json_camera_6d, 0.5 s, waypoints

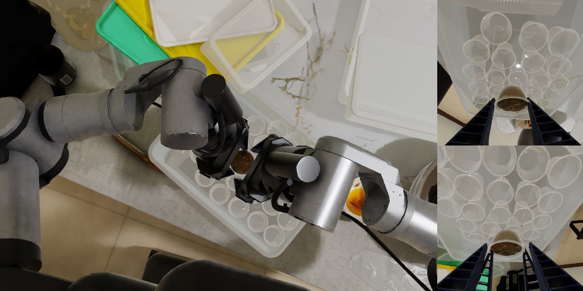R 55 40 854, -26 -1 96, -50 86 -13, 66. L 37 29 858, 27 30 91, 50 -86 14, 50. Camera 965, 0 -15 -99
{"right": {"position": [0.055, 0.040, 0.854], "rotation": [0.825, 0.516, 0.231, -0.499, 0.857, -0.129], "gripper": 0.066}, "left": {"position": [0.037, 0.029, 0.858], "rotation": [-0.826, -0.417, 0.379, 0.496, -0.857, 0.140], "gripper": 0.050}}

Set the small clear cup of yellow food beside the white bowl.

{"right": {"position": [0.055, 0.040, 0.857], "rotation": [0.824, 0.517, 0.230, -0.501, 0.856, -0.128], "gripper": 0.046}, "left": {"position": [0.037, 0.029, 0.858], "rotation": [-0.825, -0.418, 0.380, 0.498, -0.856, 0.140], "gripper": 0.046}}
